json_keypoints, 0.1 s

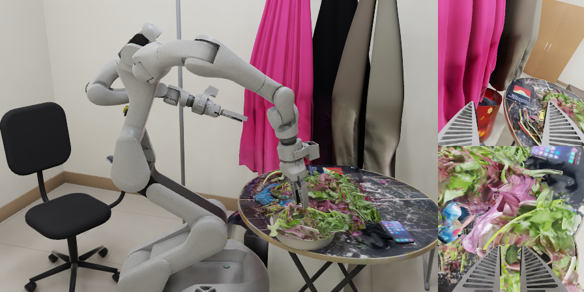R 400 -343 112, 24 10 -97, 38 -93 0, 36. L 222 259 229, 94 0 -34, 12 -94 32, 118. Base. Camera 123 -1805 852, 0 94 -34, 100 0 0
{"right": {"points": [371.1, -354.8, 228.2, 389.4, -317.3, 112.3, 410.3, -368.9, 112.2]}, "left": {"points": [108.8, 258.9, 269.5, 229.8, 194.0, 250.8, 213.4, 324.1, 206.3]}, "base": [0.0, 0.0, 0.000]}

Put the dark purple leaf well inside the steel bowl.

{"right": {"points": [396.1, -350.9, 241.5, 402.6, -313.5, 124.3, 436.0, -358.0, 125.2]}, "left": {"points": [109.0, 258.7, 269.5, 230.0, 193.8, 250.8, 213.6, 323.9, 206.2]}}
